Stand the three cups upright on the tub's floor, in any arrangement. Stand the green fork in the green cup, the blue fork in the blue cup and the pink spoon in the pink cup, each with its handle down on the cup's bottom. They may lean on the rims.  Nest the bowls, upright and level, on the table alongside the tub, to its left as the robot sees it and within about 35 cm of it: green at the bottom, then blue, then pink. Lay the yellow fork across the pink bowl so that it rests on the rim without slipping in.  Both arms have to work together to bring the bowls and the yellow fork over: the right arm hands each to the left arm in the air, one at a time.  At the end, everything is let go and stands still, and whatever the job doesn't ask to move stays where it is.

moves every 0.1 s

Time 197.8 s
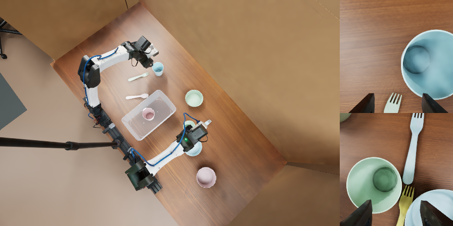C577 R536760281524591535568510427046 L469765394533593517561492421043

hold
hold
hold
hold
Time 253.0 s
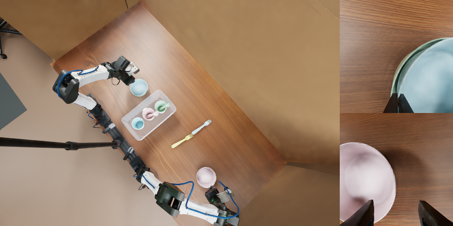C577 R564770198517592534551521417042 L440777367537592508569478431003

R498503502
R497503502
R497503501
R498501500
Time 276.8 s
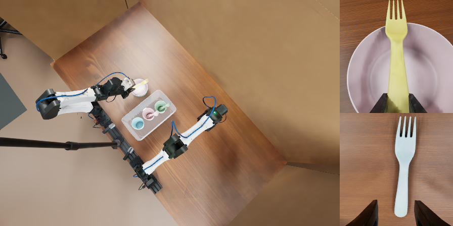C577 R554776294496600499558501419035 L442774354562569539552501415018

R505518495497501502500 L502501495
R504518495497502502500 L502500495
R504517495497502502500 L502500495
R504517495497502502500 L502500495
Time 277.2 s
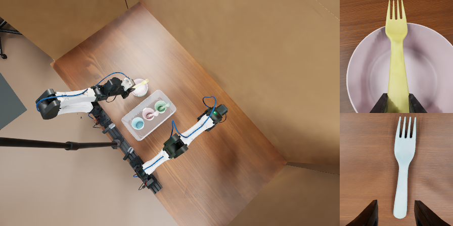C577 R554777294496600498559501419035 L442774354562568539552501415018

R504514495498502502500 L502500495
R503508496 L502500496
R503501499 L501500497
R502499501
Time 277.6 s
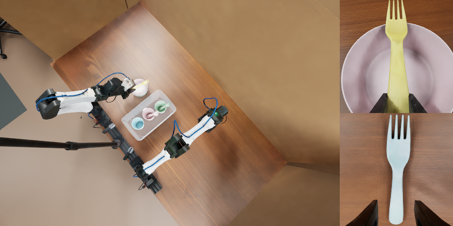C577 R555780292494600496558500418035 L442774353563568537552499414018

hold
hold
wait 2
R500509499 L500500500500500500524
R501516499500502500500 L500500501500500500524
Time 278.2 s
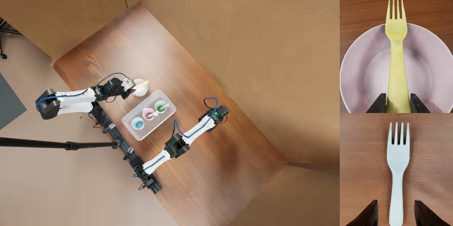C577 R556780293496600497558500418035 L443774353563568537551499414022

R499524497 L500497501500500500519
R496528495498502503500 L501493502
R497525495498501503500 L502487503
R496522495498501503500 L505480505
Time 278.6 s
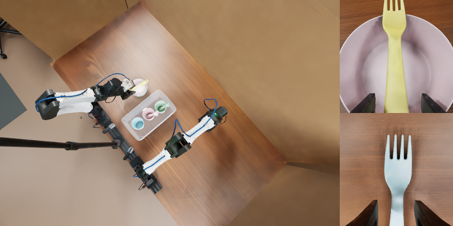C577 R557787294497600498557500418035 L441775352561571535551498414042

R496515495498501503500 L505468508502497498500
R495510495498501503500 L504459510503496497500
R496506495 L498451513504493495500
R496505495 L494447516504490495500
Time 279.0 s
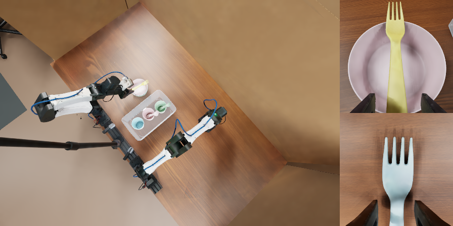C577 R557790294496600498557500418035 L439767351560573534552498415042

R496504496499501502495 L481451518504486495516
R496504496499501502495 L471455521505483495516
R496504496499500502494 L467462521505483496510
R497503497499500501495 L470465520505484496500
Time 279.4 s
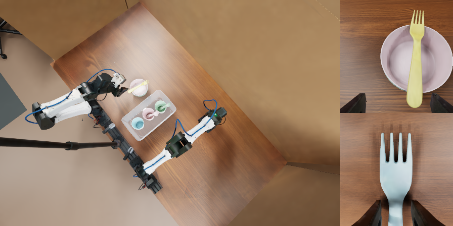C577 R557790293495600497556500417029 L431759353556572541562497421059

R498502499500500501493 L476469517505487497500
R499500500500500500495 L479473515505490497500
R500499500500500500476 L485475513505493497500
R500499500500500500478 L489478511504496498500
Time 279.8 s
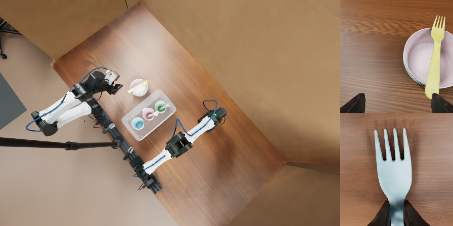C577 R556791292494600497556501417012 L423755356551571549571497430060

R500491499500500499489 L495480508505499498500
R499483499500500499489 L499481507505500498500
R496464498502498498489 L501483506504500498500
R495445499505496496490 L501484506504500499500
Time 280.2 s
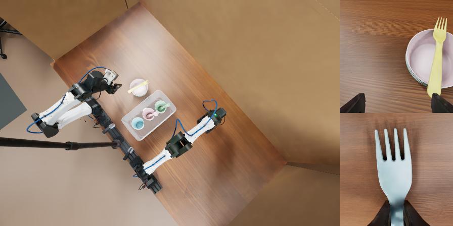C577 R554790291491599494556500417012 L422753357551570550572497430060

R487423503513490491490 L500484506504500499500
R479407506521484487490 L500485506504500499500
R464407510525480486490 L500489505503500499500
R452416514526477488490 L500495503
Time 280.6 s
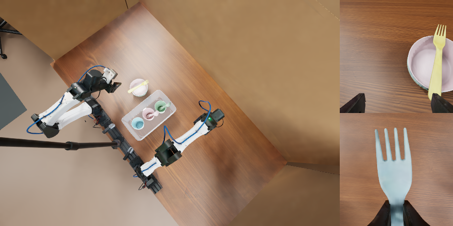C577 R547767290503599510565506425012 L421750358552568552572498430060

R439433515525476490490 L500497502
R429444520524474491490
R422451522524474491490
R421453522525474491490
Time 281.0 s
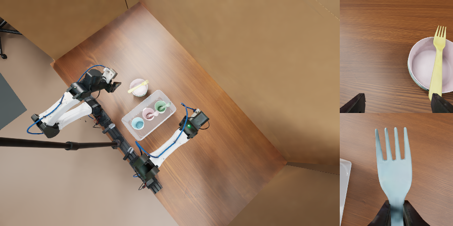C577 R527752294508594534582513444012 L421750358552568552571499430060

R420458520525475491490
R418462519524476491490
R416467518524476491490
R416470516523477492490
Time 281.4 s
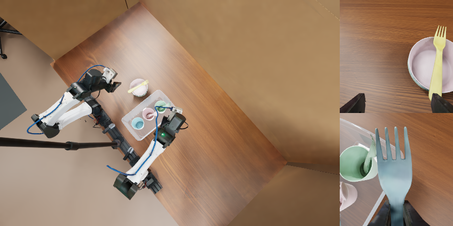C577 R502742300508581558594512470012 L421750358552568552571499430060

R415476514522478493490
R416480513522479493490
R417487510521480494490
R420492508520482493490
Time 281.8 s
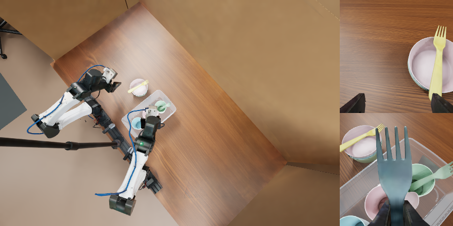C577 R477738306498565576600508496012 L421750358552568552571499430060

R426503505516487494490
R432513503512491495490
R458527498506498497490
R482536494503503499490
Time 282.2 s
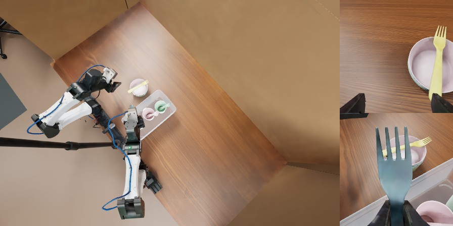C577 R451743308486553584599501516012 L421750358552568552571499430060

R499537492501505499490
R500535491500503500490
R499532492
R498532492
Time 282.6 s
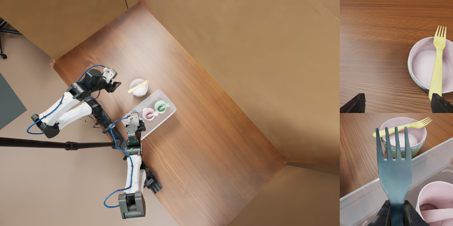C577 R452758305490553584599501511012 L421750358552568552571499430060

R497525493
R497517495
R497505499
R496499500
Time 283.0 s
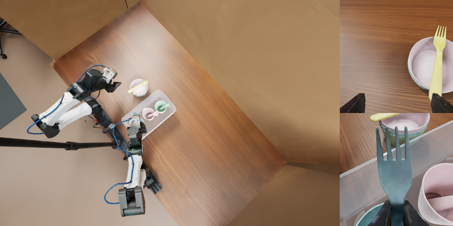C577 R452765303490554584599501511012 L421750358552568552571499430060

R496496501
R496495501
R496495501
R496495501
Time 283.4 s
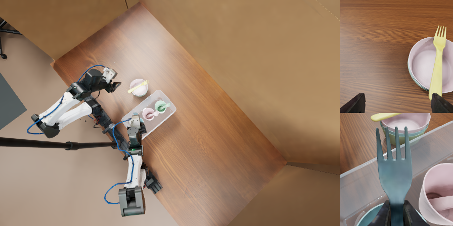C577 R451765303490554584599501511012 L421750358552568552571499430060

R497495501
R499496501
R500496501
R500496501
R500497501
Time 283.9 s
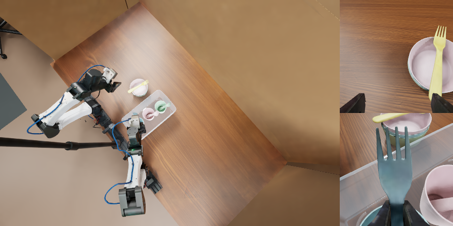C577 R451765303490553584599501511012 L421750358552568552571499430060

R500497501
R500498501
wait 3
R500498500501500500517
R500498500501500500517
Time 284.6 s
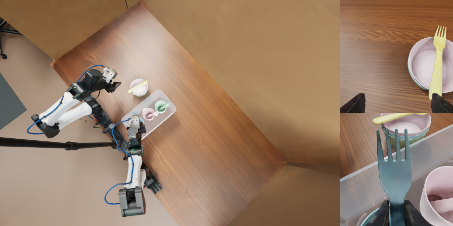C577 R451764303490552585599501511021 L421750358552568552571499430060

R501493494501500500513
R501489487
R510476474500505500500
R518465466500511500500
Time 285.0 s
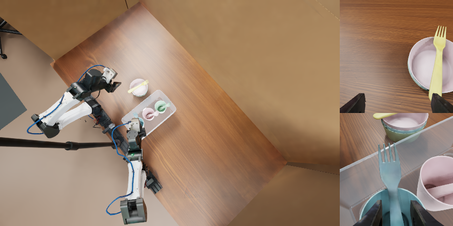C577 R453762296492556582600501509027 L421750358552568552571499430060

R539458469504522500522
R558456475507531500522
R571468475505535500522
R575477474502537499512
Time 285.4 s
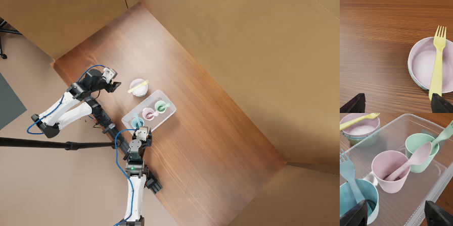C577 R470751285518553583598500479057 L421750358552568552571499430060

R563483476502530499506
R552485479502523499500
R535489484501513500500
R521491490500504500500
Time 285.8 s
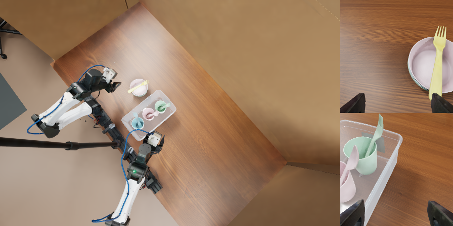C577 R488749277541552575587500451060 L421750358552568552571499430060

R506492497
R499492501501496499500
R496493502501496499500
R498493501501497499500
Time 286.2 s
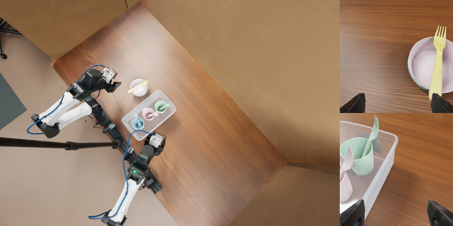C577 R489748277541552575588501452060 L421750358552568552571499430060

R499494501
R498494501
R499495501
R500496500
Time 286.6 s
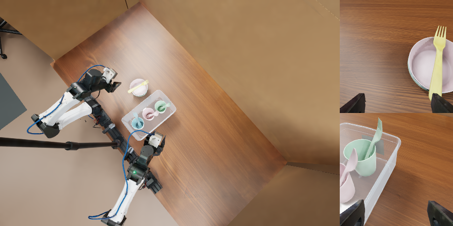C577 R489747277540551576589500454060 L421750358552568552571499430060

hold
hold
hold
hold
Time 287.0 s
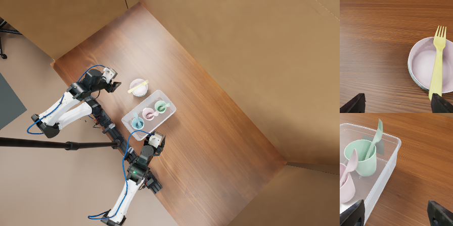C577 R489746277539551577589500454060 L421750358552568552571499430060

hold
hold
hold
hold
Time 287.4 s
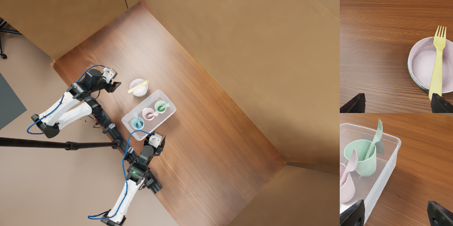C577 R489746277539551577589500454060 L421750358552568552571499430060

hold
hold
hold
hold
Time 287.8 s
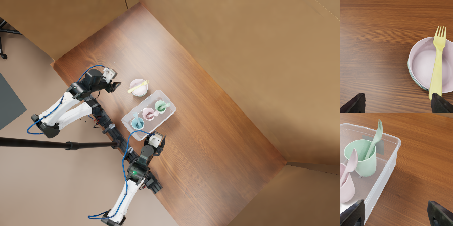C577 R489746277539551577589500454060 L421750358552568552571499430060

hold
hold
hold
hold
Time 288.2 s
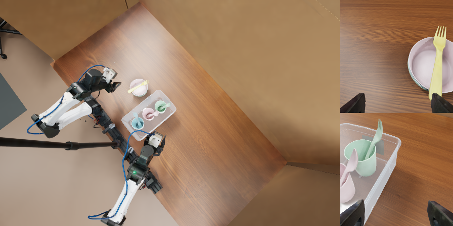C577 R489746277539551577589500454060 L421750358552568552571499430060

done
